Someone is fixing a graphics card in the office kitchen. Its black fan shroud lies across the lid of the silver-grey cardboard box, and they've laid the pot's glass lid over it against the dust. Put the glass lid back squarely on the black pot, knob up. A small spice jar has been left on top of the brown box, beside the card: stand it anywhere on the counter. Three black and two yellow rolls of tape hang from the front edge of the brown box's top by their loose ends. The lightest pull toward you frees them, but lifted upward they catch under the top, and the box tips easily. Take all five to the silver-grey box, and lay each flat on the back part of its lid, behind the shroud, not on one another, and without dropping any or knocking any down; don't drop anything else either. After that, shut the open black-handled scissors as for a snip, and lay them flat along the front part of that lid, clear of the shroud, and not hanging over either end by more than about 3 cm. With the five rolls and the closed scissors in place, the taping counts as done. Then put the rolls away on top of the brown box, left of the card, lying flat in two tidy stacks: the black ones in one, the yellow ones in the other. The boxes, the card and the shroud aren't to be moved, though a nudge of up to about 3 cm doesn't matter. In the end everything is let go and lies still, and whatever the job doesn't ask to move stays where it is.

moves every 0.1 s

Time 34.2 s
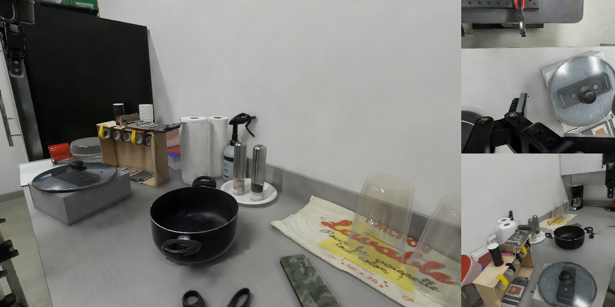C518 R380502385481598500433487573084e328413286

R497511513500498499500
R495522525500496497500
R491538544501493495500
R488551556500491494500
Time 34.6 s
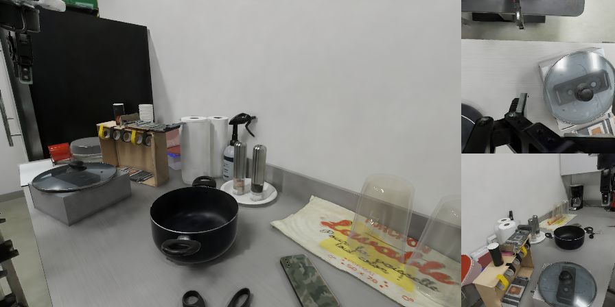C518 R378507392486599500428489569084e331411291

R486560564500490494500
R486564567500490494500
R488562568500490494500
R490559568499490493500
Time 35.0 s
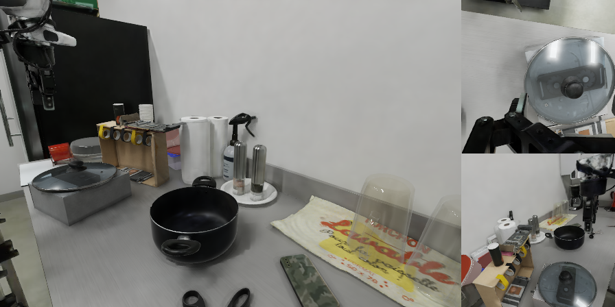C518 R373525410493600500421494561084e341408309

R492552564499491494500
R493547560500492495500
R494538552500494496500
R496532544501495497500
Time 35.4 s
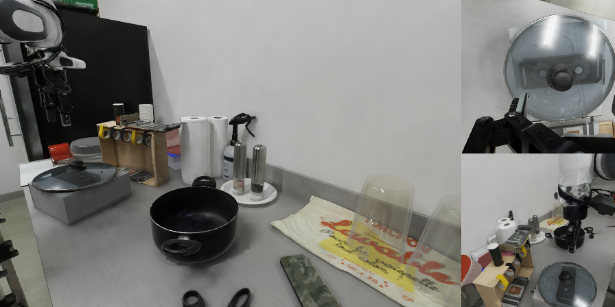C518 R370538424498600499416499554084e351409326

R498520531501497498500
R500510519
R502502511
R502498507
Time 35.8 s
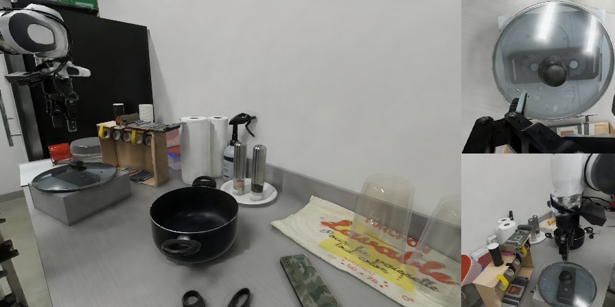C518 R369543430498600499414499551084e356411334

R502497505
R502498503
R501499502
hold
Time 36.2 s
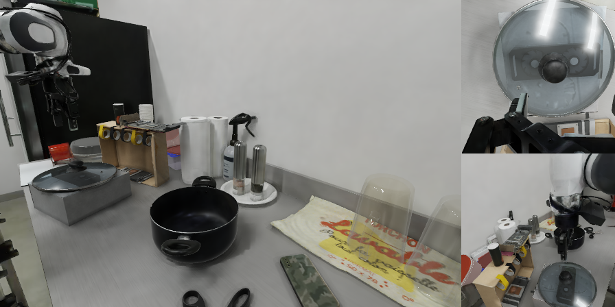C518 R370543431499600500414500552084e356411334

hold
hold
hold
hold
R501511500
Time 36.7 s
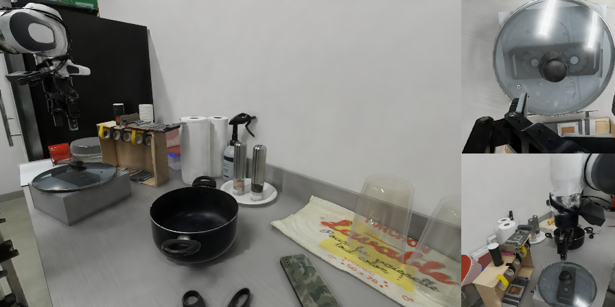C518 R370543431500600500414500552084e356412334

R501522501
R502541502500500500492
R502557501499500500492
R502565500499501501492
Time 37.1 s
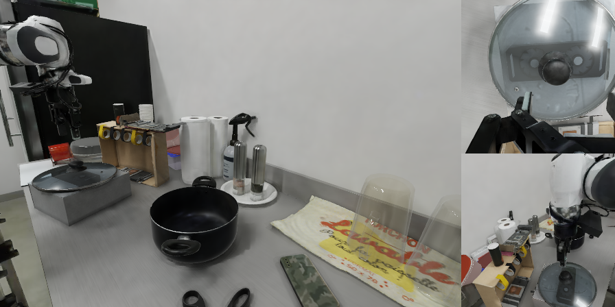C518 R370550433501600501414501551075e359414339

R502566500
R502558500
R502549501
R502536503
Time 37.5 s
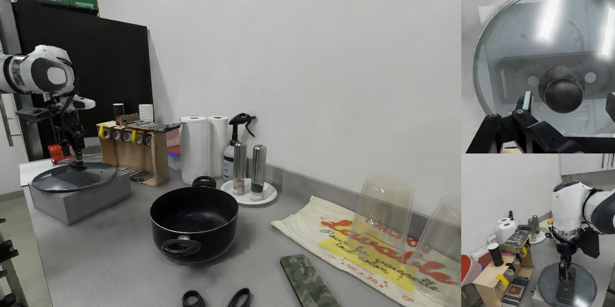C518 R370568432500600500414500552074e366421350

R503526504
R504515504
R504507503
R505503502
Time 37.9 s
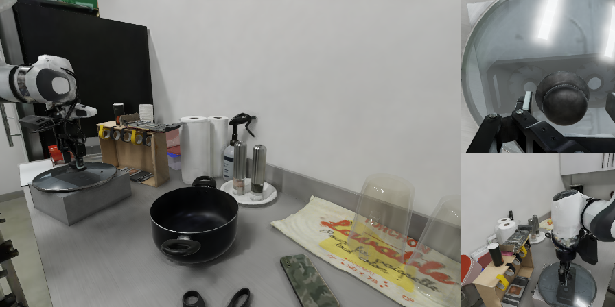C518 R370574432499600500414499552074e368424354

R505501501
R505501500
R504501500
R503501500
